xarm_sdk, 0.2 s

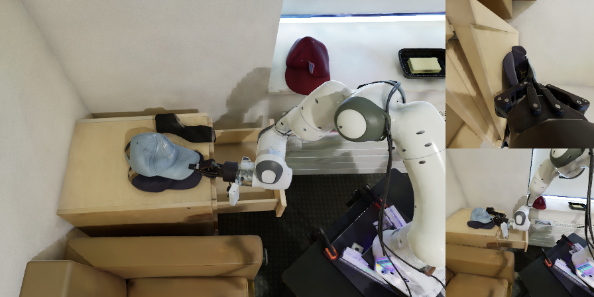R 648 303 61, 75 66 -5, 5 3 100, 8. Camera 189 547 1196, 35 -29 -89, -64 -77 0
arm.set_servo_cartesian([648.2, 303.4, 60.7, 93.1, -0.5, 131.5])
arm.set_gripper_position(73)

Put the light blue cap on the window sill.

arm.set_servo_cartesian([647.8, 301.4, 60.6, 93.0, -0.1, 131.4])
arm.set_gripper_position(0)
